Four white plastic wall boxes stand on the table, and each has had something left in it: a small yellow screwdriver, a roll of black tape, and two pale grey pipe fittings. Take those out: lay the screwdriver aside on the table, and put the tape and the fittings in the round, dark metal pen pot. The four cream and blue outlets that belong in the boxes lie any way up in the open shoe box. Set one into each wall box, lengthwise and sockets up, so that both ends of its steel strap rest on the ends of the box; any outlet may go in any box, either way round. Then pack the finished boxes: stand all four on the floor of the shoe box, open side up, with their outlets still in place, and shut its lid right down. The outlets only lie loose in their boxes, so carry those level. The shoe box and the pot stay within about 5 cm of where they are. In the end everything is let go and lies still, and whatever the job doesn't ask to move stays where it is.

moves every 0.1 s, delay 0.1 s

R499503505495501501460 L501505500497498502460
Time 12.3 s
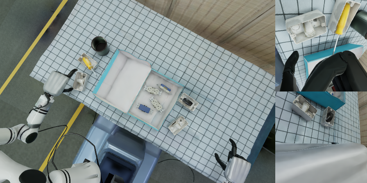C586 R598681197471572563534447578098e581612120 L416694279551584518536460584096e370615223

R499505509490501503460 L502511500494497504460
R499508518482502506464 L507519501488494506467
R499511523476503507481 L508525501485492508484
R496512528473503508494 L512524500484493507495
R497514528471504509500 L511523500485493507500
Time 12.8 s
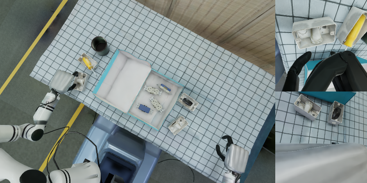C586 R597686204467585540540474588036e584598130 L417703279539592507530480593037e373612228

R495513529472505510500 L510516501489495504500
R493513528473505509500 L509510500493497502500
R484514524478506508500 L504505500497499502500
R478515520483508507500 L504501500
R467520513490510505500 L502500500
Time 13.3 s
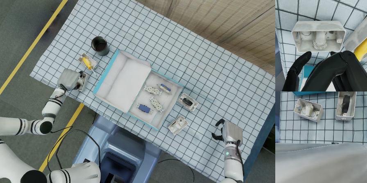C586 R593693217457590502548521585036e579582159 L419710279532595497525495597037e377611234

R459520509496512502500
R450523499502514499500
R445523496508515496500
R444522494509514495500
R448519495510513495500
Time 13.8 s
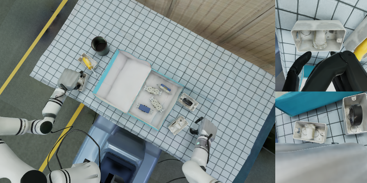C586 R570705219457589514567521571036e570594183 L419710279532595497525495597037e377611234

R463514496507509496500
R476510496503505497500
R491503500502503498500
R496501499
hold
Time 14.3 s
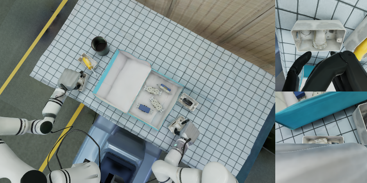C586 R555710217464589527576511564036e560616193 L419710279532595497525495597037e377612234

hold
hold
R495503503 L500506500
R491506505 L500511500
R490506505 L500520500
R492505504 L499526499
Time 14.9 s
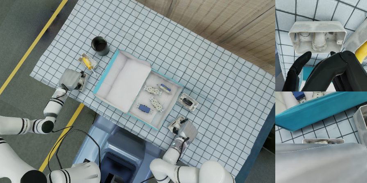C586 R553712218464589527576511564036e558618194 L420712280532595497525494597037e378614234

R496514502 L498524497
R498523501 L498519497
R499523498 L497514495498499500464
R500500500 L500500500500500500500
R500500500 L500500500500500500530
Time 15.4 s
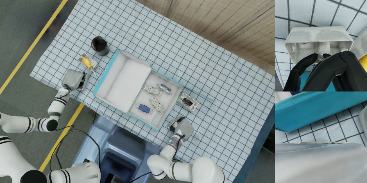C586 R552719219464589527576511564036e556624194 L420718281533594498525493597005e379620234

R502502502 L499500502500500500536
R499504499 L499503500500500500520
L500501500500500500505
hold
hold
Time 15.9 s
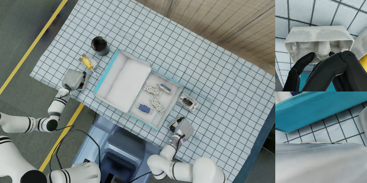C586 R552719219464589527576511564036e556624194 L420718281533594498525493597029e379620234

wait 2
L500499500500500500510
L500497499500500500510
L498497502502499501506
L496498504503499503500
L498500502
hold
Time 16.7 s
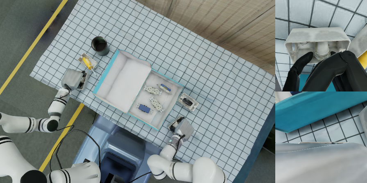C586 R552719219464589527576511564036e556624194 L419717282531595500525492597036e379621234

hold
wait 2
R501502500 L501502500502499501500
R501503499 L502505500505497502500
R501502499 L501505499503497501500
R500503500 L500506498
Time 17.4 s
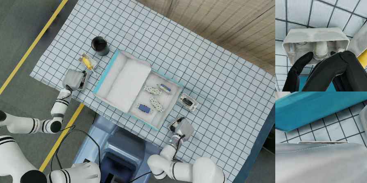C586 R552719219464589527576511564036e556624193 L420718282529596505523488597036e380624233

R500504500 L498505500
R500503499 L499505500
R500502499 L499505499
R500502500 L499505498
R500502500 L499503499
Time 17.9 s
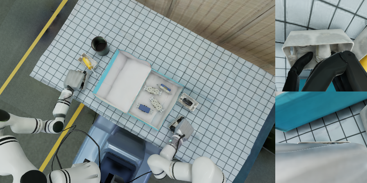C586 R552721219465589527576511564036e556625193 L420720282529596506522488597036e381627233

R500500500 L500500500
hold
hold
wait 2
R500501500 L500501500500500500496
L500502500
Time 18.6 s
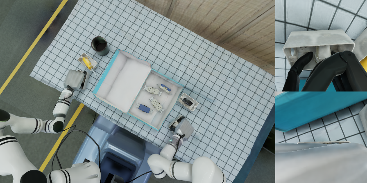C586 R552721219465589527576511564036e556625193 L420720282529596505522488597036e381627233

R500501500500500500465 L500502500500500500464
R500501500500500500465 L500501500500500500465
R500500500500500500472 L500501500500500500472
R500500500500500500472 L500501500500500500472
R500500500500500500472 L500500499500500500472
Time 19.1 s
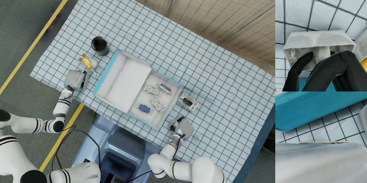C586 R552721220464589527576511564034e556625193 L420721282528596506522488597033e381627233

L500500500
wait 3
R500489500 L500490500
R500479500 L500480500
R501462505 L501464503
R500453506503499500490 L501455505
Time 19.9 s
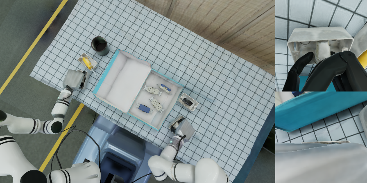C586 R552715219464589526576512564034e558621193 L420716282528596504522489597033e380623234

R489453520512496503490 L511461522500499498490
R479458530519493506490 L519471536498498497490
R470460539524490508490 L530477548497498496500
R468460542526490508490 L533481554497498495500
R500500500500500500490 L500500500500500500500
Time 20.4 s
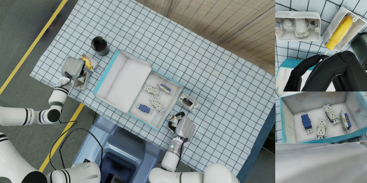C586 R542694231452575545569501573034e560613194 L428702296532595501517493598000e384608241

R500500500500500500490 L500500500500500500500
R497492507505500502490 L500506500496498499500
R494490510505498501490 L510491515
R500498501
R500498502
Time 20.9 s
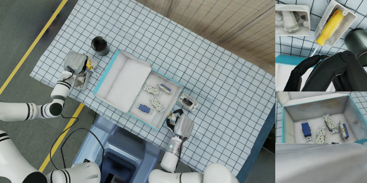C586 R541693233450573547568499574034e560614193 L430701299534594501517493598000e386606243

R500498502
R500498502
R494494509505497501490 L494502490500500501540
R487491516508495503490 L488504481501501502540
R477486526513490506490 L479511466501502504523
R469481534517487508490 L475515458502502506507
R464478539520485508490 L481524467501501504500
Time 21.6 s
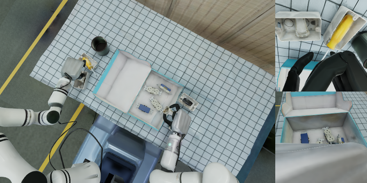C586 R534688242441562552560492579034e560615193 L424703290530595502520491598034e383609240

R462477540521484508490 L490529481
R460477541522483509490 L495527492
R461477541522483509490 L497523497
R464481536519485508490 L499512499
R467483532517487507490 L500504499
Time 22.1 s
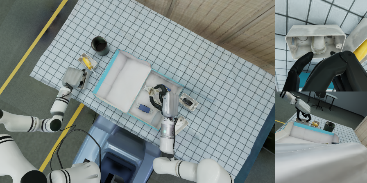C586 R515675263418529550541467585034e558619194 L421715283528596503521491597035e381620236

R475488523512490504490
R483492515508493502490
R492497507503497501490
R496500501
hold
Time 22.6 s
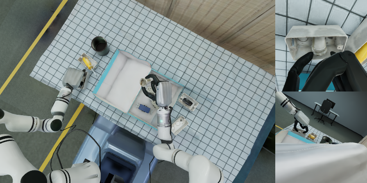C586 R506670272411517543532456584034e554624195 L421715283528596503521491597035e381621236

hold
hold
L498502498502500504505
L497504497503500508505
L499505496503500507500
L502505498
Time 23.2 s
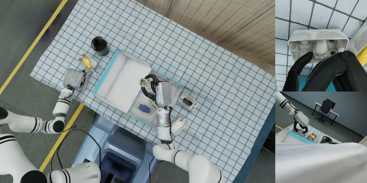C586 R506670272411517543532456584034e554624195 L419716282520598505522490597036e382623236

L501506499
L500506500
L501506500
L501507499
L500507499
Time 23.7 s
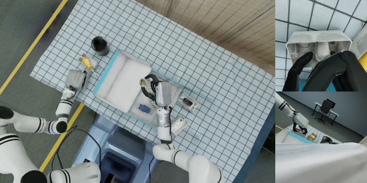C586 R506670272411517543532456584034e554624195 L420719282519598507522489597036e383627235

L500507499
L500506499
L500503499
L500502498
L500502498
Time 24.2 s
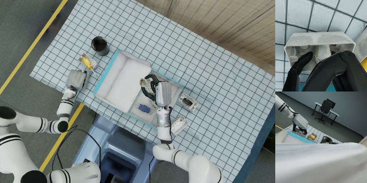C586 R506670272411517543532456584034e554624195 L420721283519598507522489597037e384629235

L500502498
L500502498
L500501498
L500501498
L500502498
L500501498
L500501498499500500460
L500501499499500500460
L500501500499500500471
L500501500499500500471
L499501500500499500471
